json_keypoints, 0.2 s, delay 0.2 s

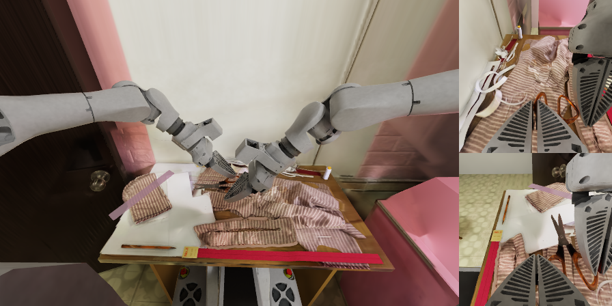R 162 32 95, 3 61 -79, 100 -5 0, 1. L 260 21 108, 1 -66 -75, -100 -4 3, 6. Base. Camera -231 26 549, 82 1 -58, 0 -100 0
{"right": {"points": [158.2, -41.4, 190.3, 151.2, 32.2, 95.2, 172.1, 31.3, 95.2]}, "left": {"points": [259.2, 99.7, 198.4, 247.3, 20.4, 108.1, 273.2, 21.6, 107.4]}, "base": [0.0, 0.0, 0.000]}

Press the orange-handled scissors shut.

{"right": {"points": [164.2, -46.0, 190.1, 156.6, 27.6, 95.0, 178.0, 26.6, 94.9]}, "left": {"points": [259.2, 99.8, 198.4, 250.3, 20.5, 108.2, 270.3, 21.4, 107.7]}, "base": [0.0, -0.3, 0.000]}
